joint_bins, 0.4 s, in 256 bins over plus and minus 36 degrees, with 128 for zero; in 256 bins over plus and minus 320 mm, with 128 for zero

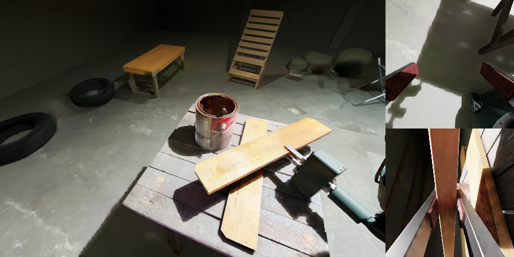R joints 25 88 60 92 -23 -110 116, 719 -336 107, 90 44 2, 1 3 -100, 18. L joints -84 -89 105 -104 19 46 -21, 467 410 -308, 44 1 -90, -2 -100 -2, 86. Base. Camera 347 -2 553, 74 -1 -67, 0 -100 0

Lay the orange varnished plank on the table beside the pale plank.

128 121 104 94 100 126 148 0 128 128 128 128 128 128 128 255 128 128 128
